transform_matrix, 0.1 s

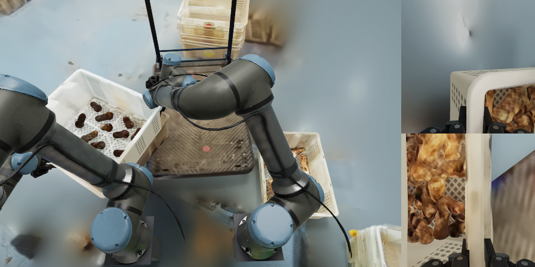R 595 168 390, -22 31 -92, 79 -49 -36, 19. L 330 618 395, 34 -20 -92, 78 -49 39, 19. Camera -123 -35 1366, 52 0 -85, -3 -100 -1
right matrix: 0.568 0.793 -0.221 0.595 0.811 -0.495 0.311 0.168 0.138 -0.356 -0.924 0.390; gripper: 0.019
left matrix: 0.526 0.781 0.336 0.330 0.850 -0.487 -0.199 0.618 0.008 0.391 -0.920 0.395; gripper: 0.019

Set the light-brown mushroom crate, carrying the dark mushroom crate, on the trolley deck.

right matrix: 0.662 0.727 -0.183 0.584 0.736 -0.586 0.338 0.101 0.139 -0.359 -0.923 0.388; gripper: 0.000
left matrix: 0.624 0.720 0.303 0.375 0.781 -0.576 -0.240 0.578 0.002 0.386 -0.922 0.391; gripper: 0.000
